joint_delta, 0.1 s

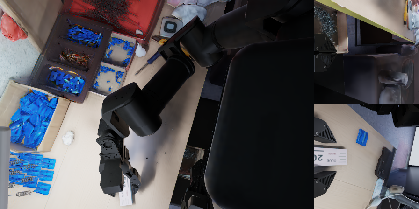R joints -24 -13 61 -108 16 42 68, 244 190 32, -26 63 -73, 92 39 0, 58. L joints 41 54 -30 -112 -10 -16 -30, 11 50 -55, -4 -85 -53, -100 5 0, 2. Camera 178 30 772, 5 -18 -98, -97 -25 0

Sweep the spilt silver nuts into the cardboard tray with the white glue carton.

R501500500503500498498468 L500500500500500500500498
